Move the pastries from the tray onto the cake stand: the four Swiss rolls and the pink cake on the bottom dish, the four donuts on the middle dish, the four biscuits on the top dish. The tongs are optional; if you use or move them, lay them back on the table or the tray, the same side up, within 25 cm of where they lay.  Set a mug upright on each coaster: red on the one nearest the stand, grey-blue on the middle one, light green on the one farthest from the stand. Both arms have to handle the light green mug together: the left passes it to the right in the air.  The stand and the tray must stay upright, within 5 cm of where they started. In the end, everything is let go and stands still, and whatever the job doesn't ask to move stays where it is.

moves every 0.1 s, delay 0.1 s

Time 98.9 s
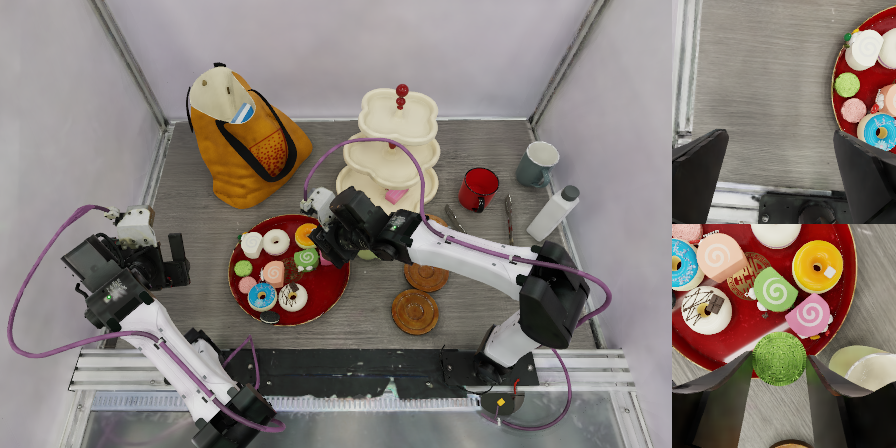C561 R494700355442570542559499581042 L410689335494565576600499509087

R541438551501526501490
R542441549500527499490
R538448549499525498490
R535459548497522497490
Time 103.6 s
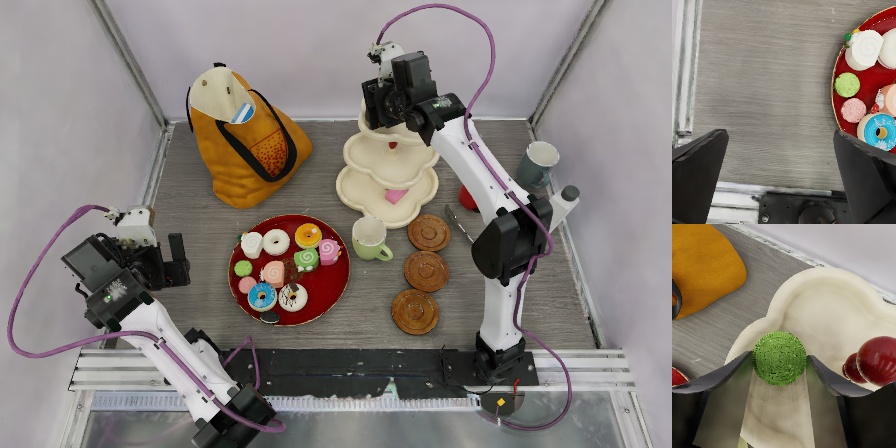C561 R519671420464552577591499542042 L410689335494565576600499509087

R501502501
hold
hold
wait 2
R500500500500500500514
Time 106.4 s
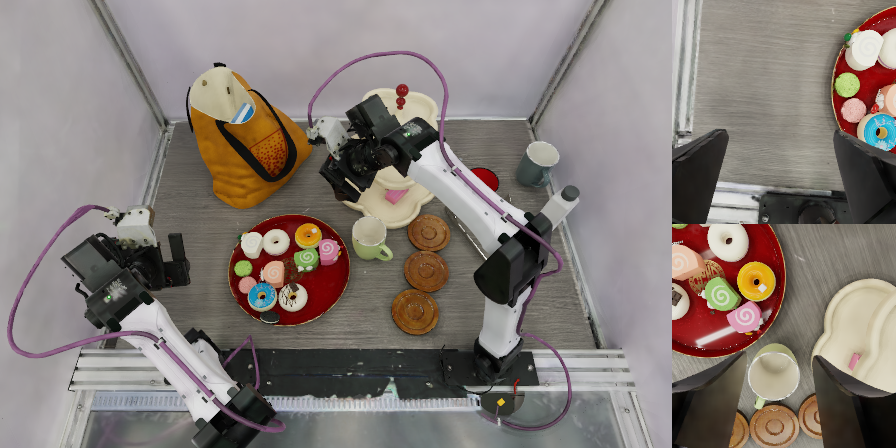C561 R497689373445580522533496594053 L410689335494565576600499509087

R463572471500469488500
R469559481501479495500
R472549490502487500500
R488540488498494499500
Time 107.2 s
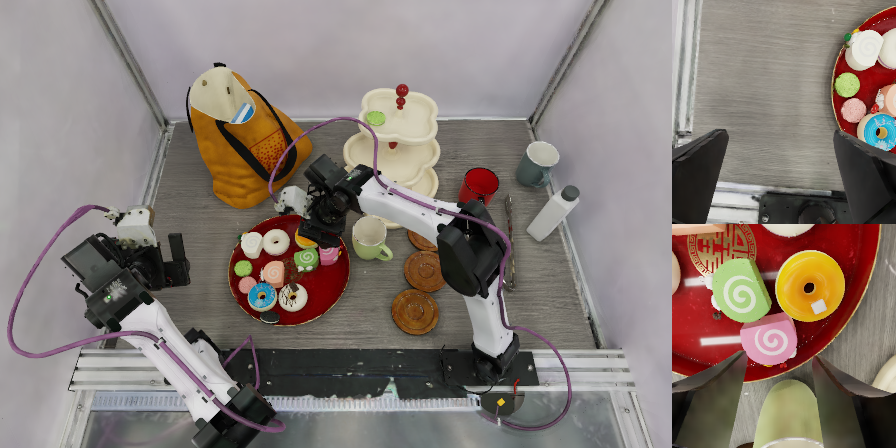C561 R488719365453588507509498600053 L410689335494565576600499509087

R499503489497498499500
R500503489497498499500
R500503488497498499500
R501503489497498499500
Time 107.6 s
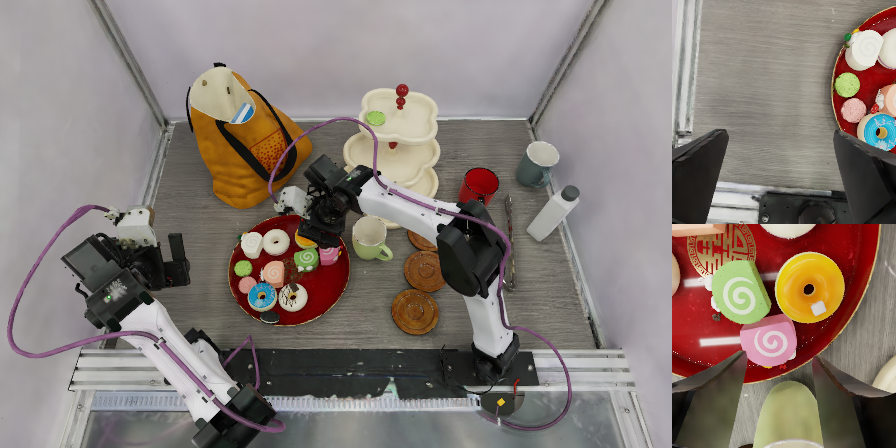C561 R487719365452588506509497600053 L410689335494565576600499509087

R501501491497498499500
R501499494
R501498496
R501498497
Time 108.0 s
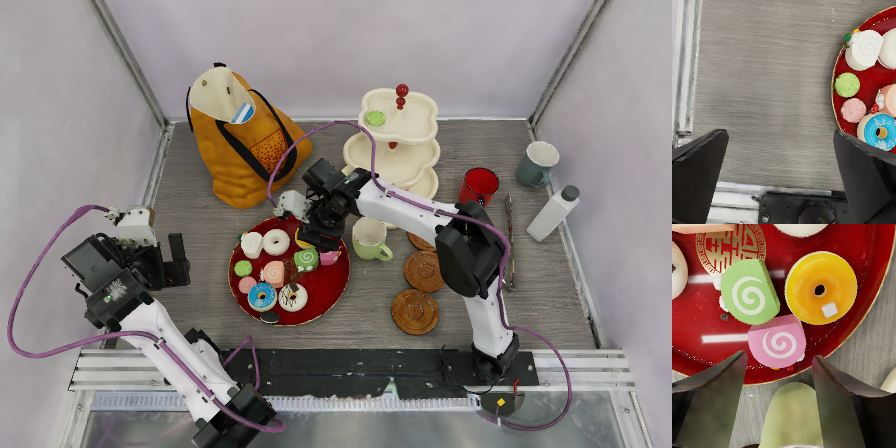C561 R487720363453588504507499600053 L410689335494565576600499509087

R501498499
R500498500
R499498501
R499497502
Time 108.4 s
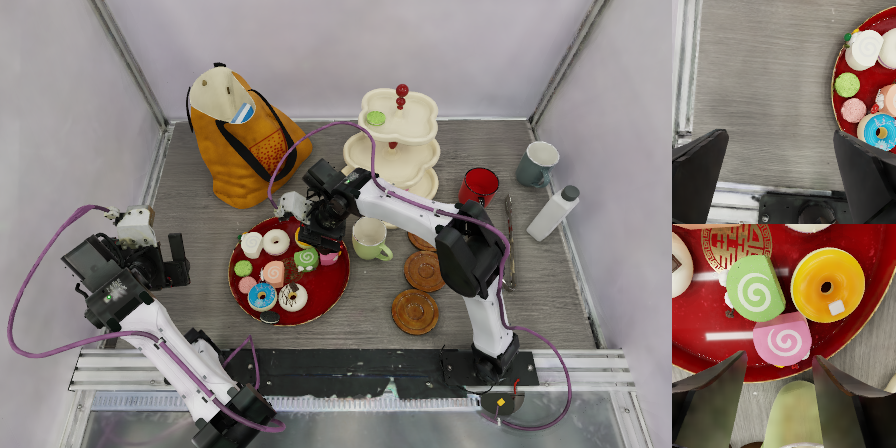C561 R488720362454589503507501600053 L410689335494565576600499509087

R499497502
R499497502
R498497503
R498497503
R498505503501500501521
R498513503501500502521
R498522502501500502516
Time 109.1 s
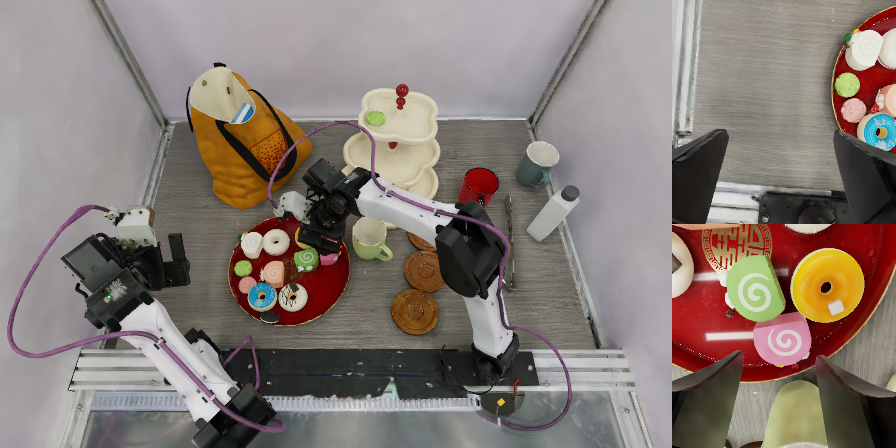C561 R487720362453588503507500600073 L410689335494565576600499509087

R499530502
R500535502
R498536503501500501500
R500536502
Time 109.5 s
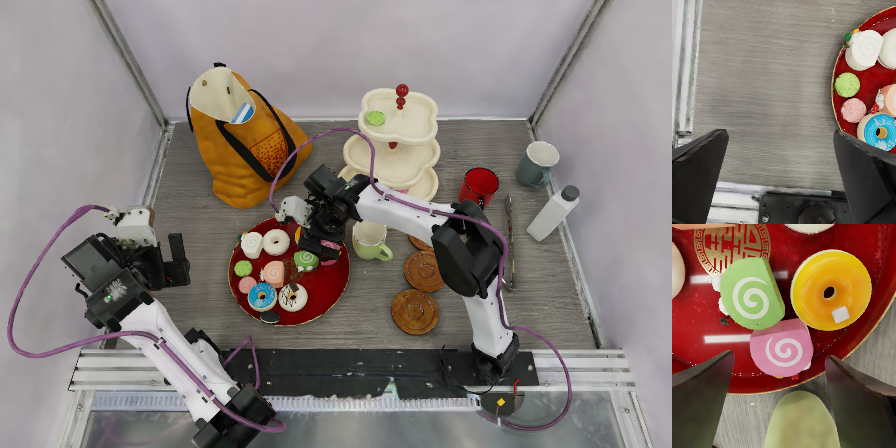C561 R487727362452588503507500600074 L410689335494565576600499509087

R502535500500500500500
R502526501
R501517502
R501512501
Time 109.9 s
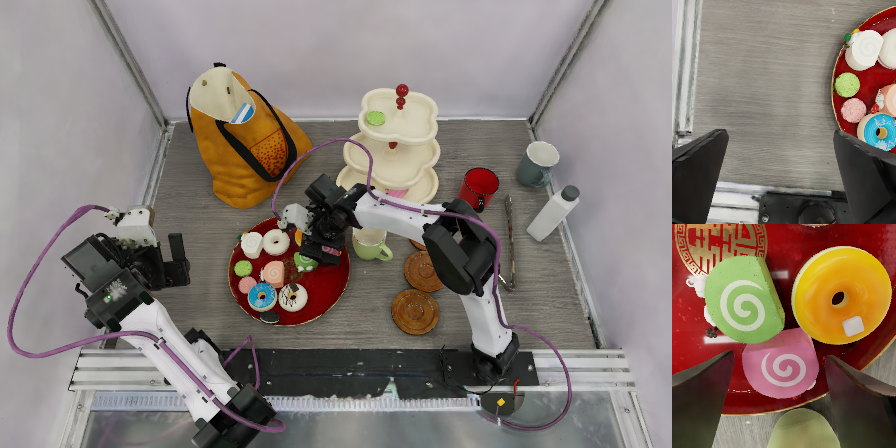C561 R487733362452588503507500600074 L410689335494565576600499509087

R502511500
R503511499
R504511499
R504510498
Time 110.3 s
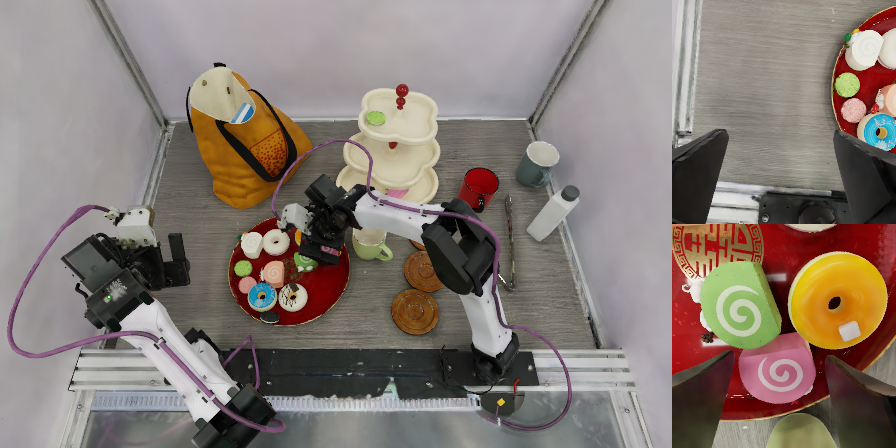C561 R487733362452587504507500600074 L410689335494565576600499509087

R502507499
R500504500
hold
hold
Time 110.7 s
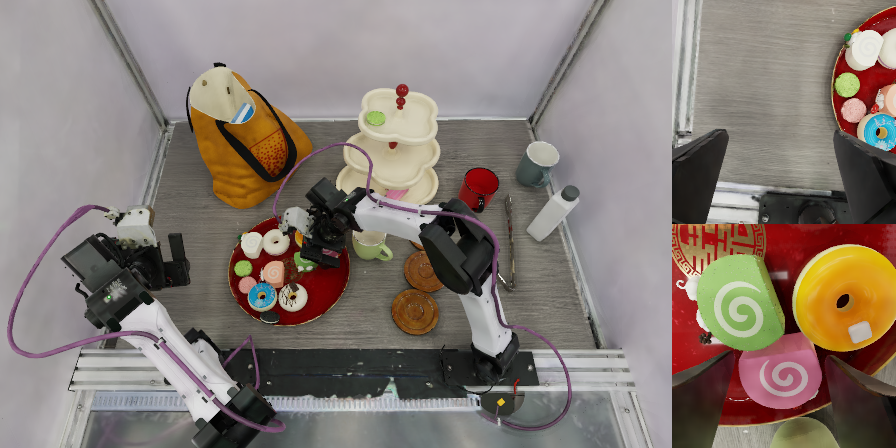C561 R487735362452588503507500600074 L410689335494565576600499509087

hold
hold
R501499499500500499462
R501499500500500499461
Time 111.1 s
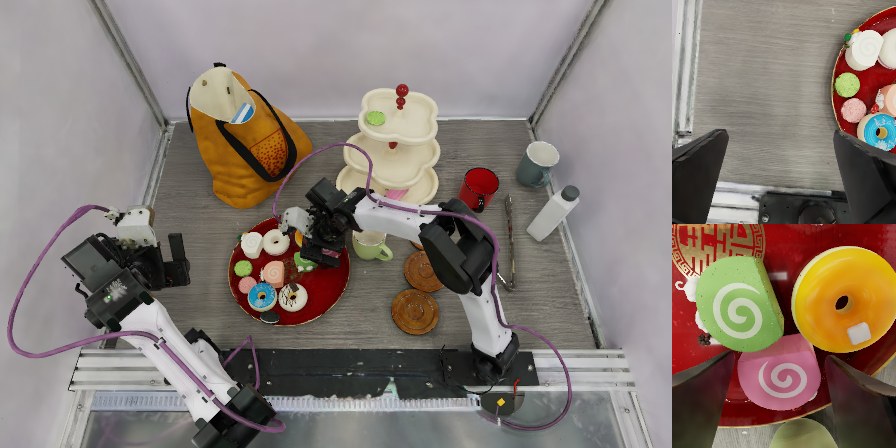C561 R487735362452588503507500600065 L410689335494565576600499509087

R501499500500500499472
R502499500500501499482
R501499500500501499483
R501499500500501499483
R503491499
R504483498499501498490
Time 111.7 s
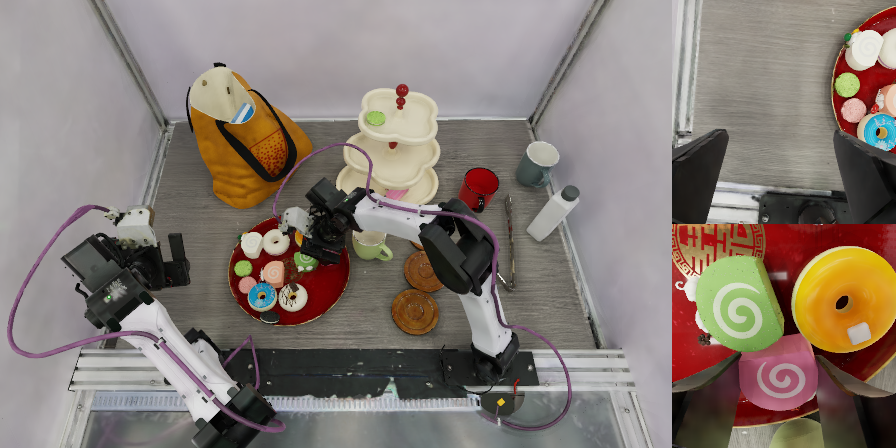C561 R487736362452588503507500600054 L410689335494565576600499509087

R505473498
R505463498499500498490
R508450495498501498490
R511439492498502497490
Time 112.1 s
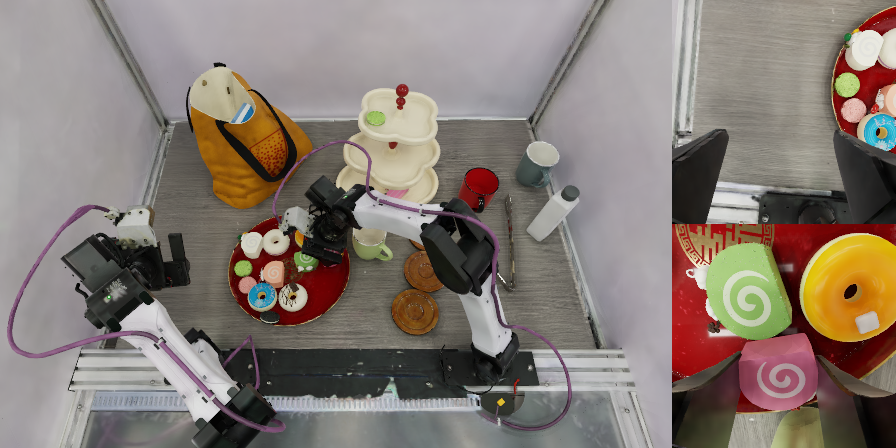C561 R489732360456590499507504600054 L410689335494565576600499509087

R513426489500512500490
R514415489502521503490
R517411488505528507490
R517412489507530509490
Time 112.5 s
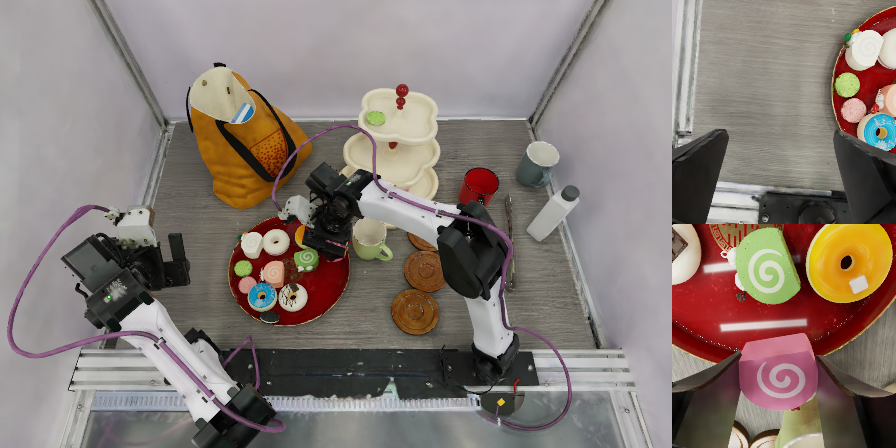C561 R493716358457590503518505598054 L410689335494565576600499509087

R521422493508529512490
R526434498507527513490
R538449508507526514490
R545456518508525515490
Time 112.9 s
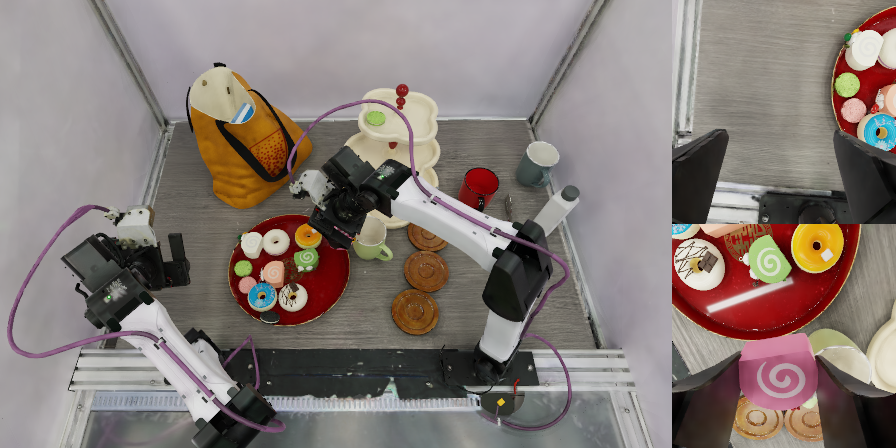C561 R499695355450584519539502592054 L410689335494565576600499509087

R552464530511525516490
R552466535513523517490
R546473537516523517490
R540478538517524518490
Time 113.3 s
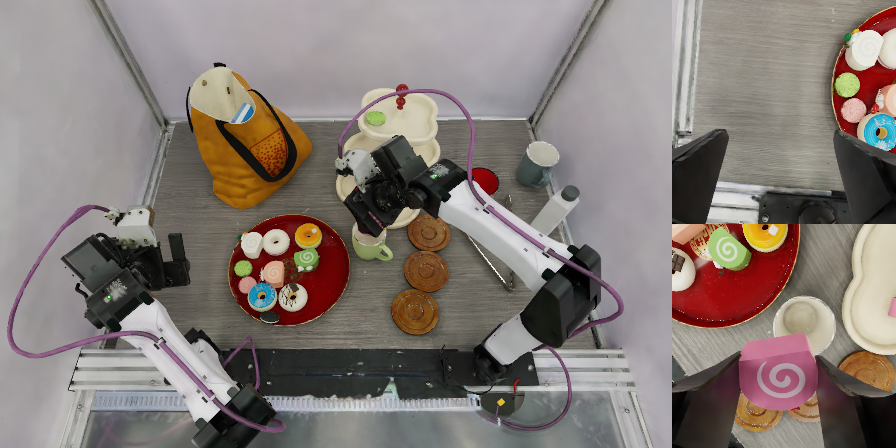C561 R517689363449577538560501580054 L410689335494565576600499509087

R533486539520527520490
R531489542523530521490
R528493540525532520490
R526493539526532519490
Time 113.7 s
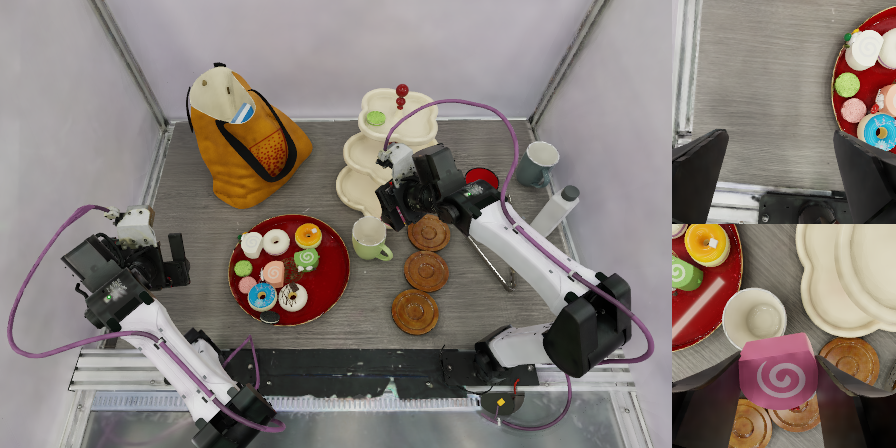C561 R529695369452566558578501563054 L410689335494565576600499509087

R522495535526531518490
R521496533526530517490
R519496530526529516490
R518495528526528515490
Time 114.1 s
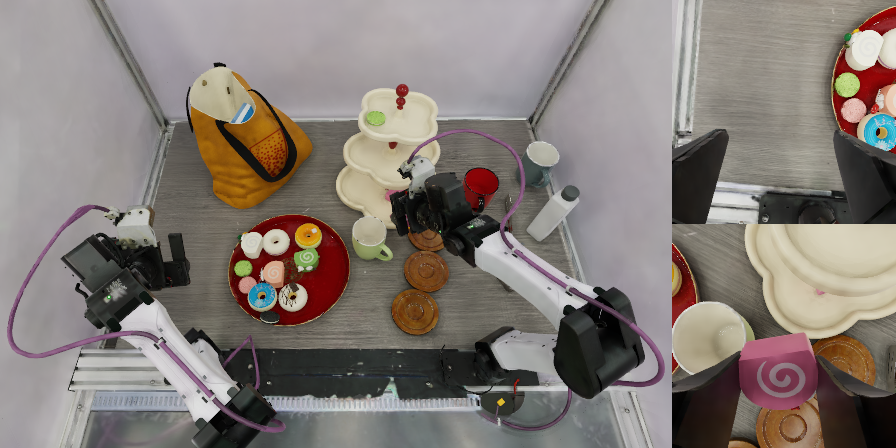C561 R536706374464554576591500542054 L410689335494565576600499509087

R515491526527526515490
R512487524528525515490
R506503513517516508490
R503521501506508502490
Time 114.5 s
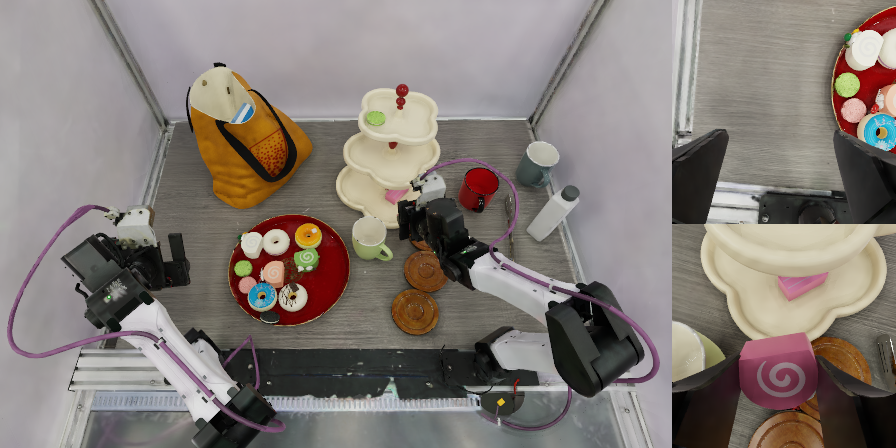C561 R540713377478540589597499525054 L410689335494565576600499509087

R501512499503504501490
R500501501504503502490
R499489505506504504490
R499485507507504504490
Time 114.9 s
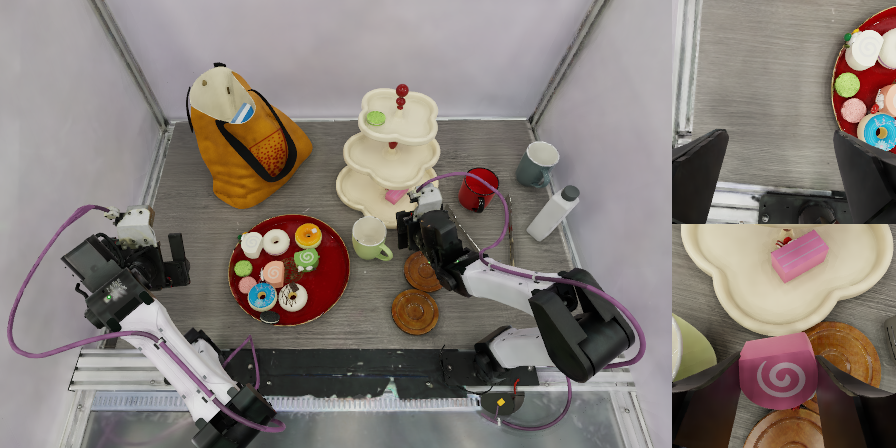C561 R541719375479544587597498525054 L410689335494565576600499509087

R500486506506504504490
R500487506506504504490
R500488505506503504490
R500490504504503503490
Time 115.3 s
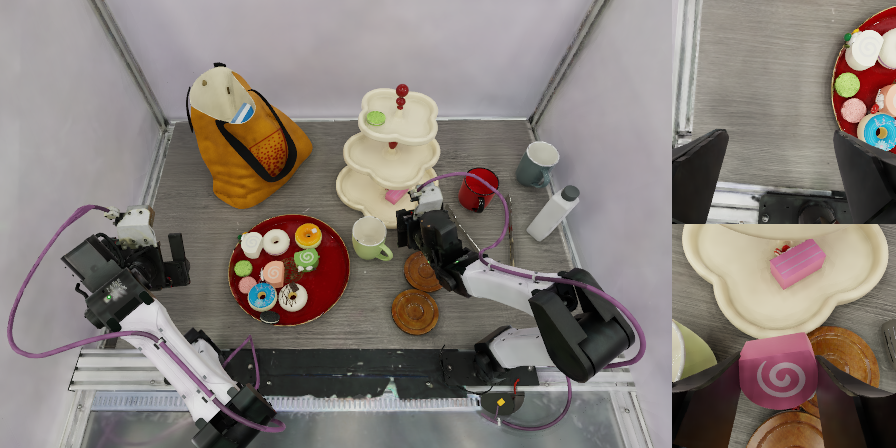C561 R540718376480541589597498522054 L410689335494565576600499509087

R500494502503502502490
R500497500
hold
hold
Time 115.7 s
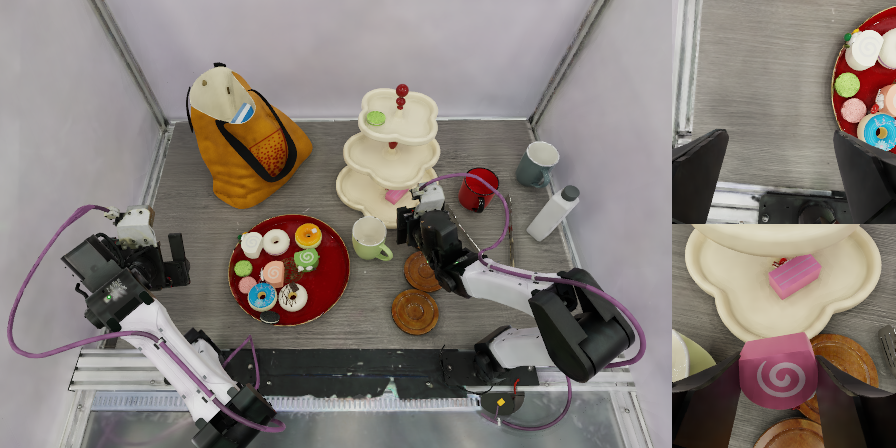C561 R540716377481538591598500520054 L410689335494565576600499509087

hold
hold
hold
hold
hold
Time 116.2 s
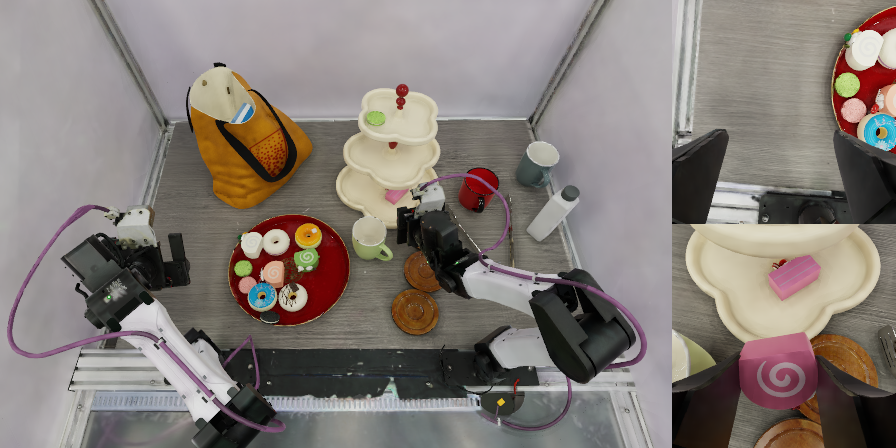C561 R540716377481537591598500520054 L410689335494565576600499509087

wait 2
R497505510501497500490
R494509520502495501490
R492514530503495501490
R491517536502496500490
R489509536504496501490
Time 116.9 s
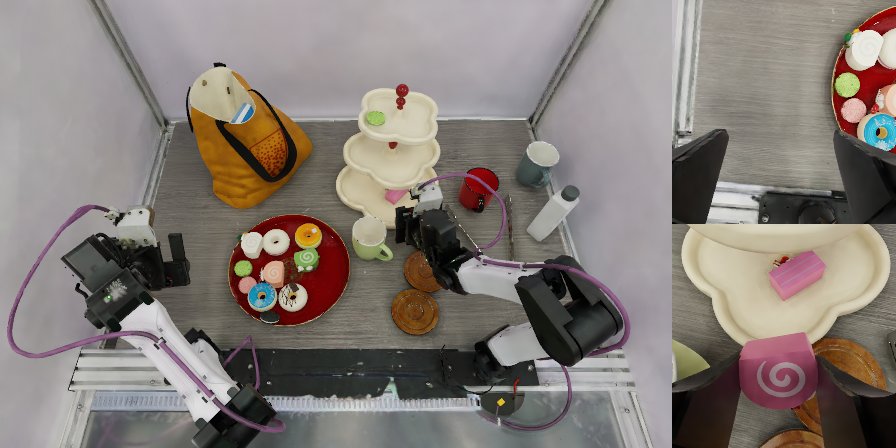C561 R540724380480541589598500522054 L410689335494565576600499509087

R486498537507497502490
R488496532507497502490
R492502526505498501490
R495501520504499500490
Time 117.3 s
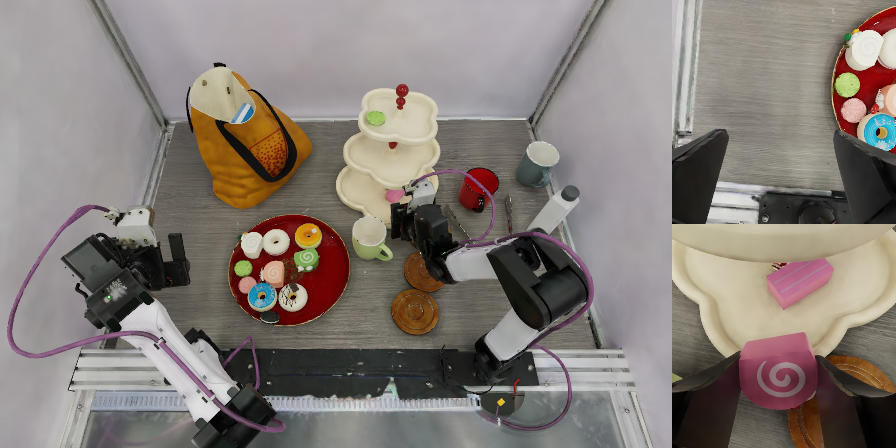C561 R538727386479539589597500523054 L410689335494565576600499509087

R496497516504499500490
R497494514504499500490
R497494513503498500490
R497495513503498500490
